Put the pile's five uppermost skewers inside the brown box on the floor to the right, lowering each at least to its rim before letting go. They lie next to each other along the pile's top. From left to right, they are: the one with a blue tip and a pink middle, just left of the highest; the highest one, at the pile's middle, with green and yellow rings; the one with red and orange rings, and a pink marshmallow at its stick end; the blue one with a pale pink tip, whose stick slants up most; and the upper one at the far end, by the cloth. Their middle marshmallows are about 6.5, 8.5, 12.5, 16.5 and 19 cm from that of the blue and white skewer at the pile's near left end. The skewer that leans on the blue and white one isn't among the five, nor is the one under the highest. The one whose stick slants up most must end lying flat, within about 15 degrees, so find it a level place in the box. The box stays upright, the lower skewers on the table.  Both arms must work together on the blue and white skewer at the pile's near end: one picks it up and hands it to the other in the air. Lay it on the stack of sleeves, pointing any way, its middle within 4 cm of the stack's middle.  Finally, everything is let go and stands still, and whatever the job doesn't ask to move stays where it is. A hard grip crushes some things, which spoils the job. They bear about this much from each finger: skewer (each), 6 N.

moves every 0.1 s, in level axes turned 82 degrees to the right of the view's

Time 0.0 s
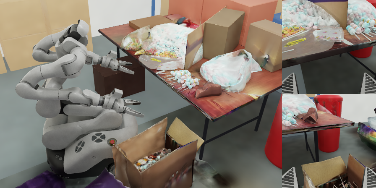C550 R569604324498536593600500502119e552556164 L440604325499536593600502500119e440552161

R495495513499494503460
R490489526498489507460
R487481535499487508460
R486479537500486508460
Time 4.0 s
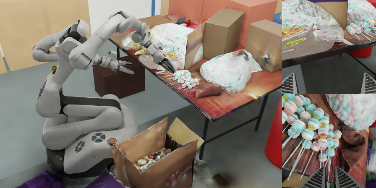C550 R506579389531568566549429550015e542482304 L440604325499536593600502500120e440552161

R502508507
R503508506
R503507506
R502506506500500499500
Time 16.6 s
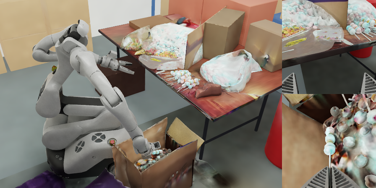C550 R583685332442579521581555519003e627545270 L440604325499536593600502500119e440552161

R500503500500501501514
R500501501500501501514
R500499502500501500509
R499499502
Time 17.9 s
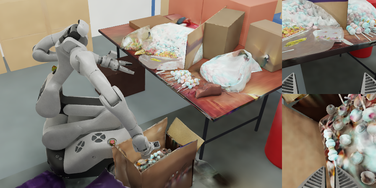C550 R585684332449583520586548518016e629541269 L440604325499536593600502500119e440552161

R493451527503500484500
R488446541504500485500
R485449542503499485500
R483452540502499486500
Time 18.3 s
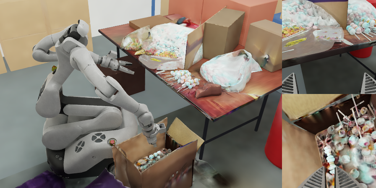C550 R582666345469592523595527518016e630529269 L440604325499536593600502500119e440552161

R481453541502499487500
R482455539502499488500
R481455535503498489500
R480454533504498491500
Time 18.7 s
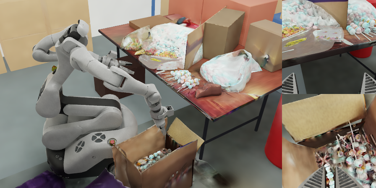C550 R576648360484595526598511518016e626521279 L440604325499536593600502500119e440552161

R478453530505498493520e491487516
R479452529506498495520e492489513
R478455522505499498512
R477453522506499499500
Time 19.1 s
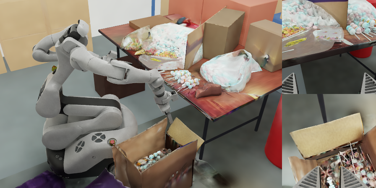C550 R567629371489594532598505519035e624515284 L440604325499536593600502500119e440552161

R475450523508498500500
R475449521509498501500e500493499
R473450522509499502500e499495501
R473455519507499502500
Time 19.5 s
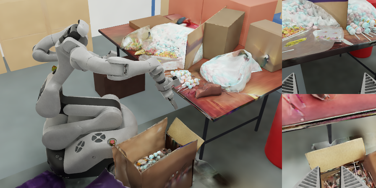C550 R557609379487590543598504522035e622511286 L440604325499536593600502500119e440552161

R469458521507498502500
R465457525507497501500
R466465524506498500500
R469471524506498499500e482493520
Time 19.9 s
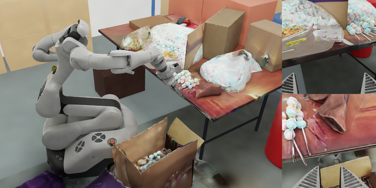C550 R544594388485585550597503525035e617505291 L440604325499536593600502500119e440552161

R471478521504498499500e482497519
R473488516502498499500
R473493515501498498500
R471492516502498498500
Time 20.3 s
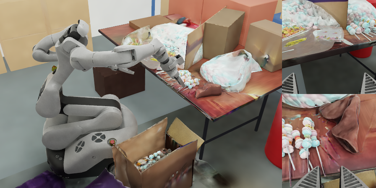C550 R533587396485583553596500527035e609503299 L440604325499536593600502500119e440552161

R470492518502497498500
R470493518502497498500
R469495517501498498500
R468496516501498498500
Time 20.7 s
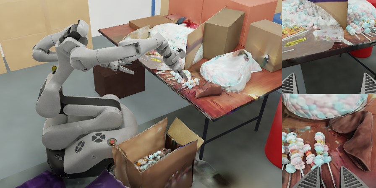C550 R522583404485582555595497530035e599501306 L440604325499536593600502500119e440552161

R481499510
R484503509500498499500
R483505512
R482505513501498499500
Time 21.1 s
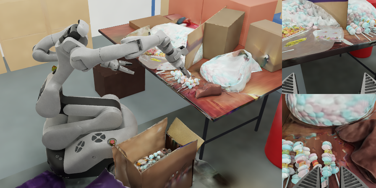C550 R515582408485582555595496532035e591501310 L440604325499536593600502500119e440552161

R489505507
R494508505
R497510506
R498511506
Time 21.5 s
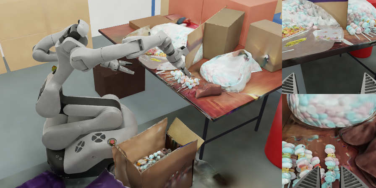C550 R513584410485582556594495533035e588502311 L440604325499536593600502500119e440552161

R498510506e496512504
R499509505e497511504
R500510503
R500509503
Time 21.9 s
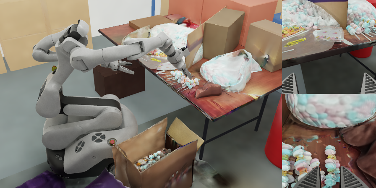C550 R512587412485582556594495533035e586506312 L440604325499536593600502500119e440552161

R499508504
R499508504
R500506502
R501504500
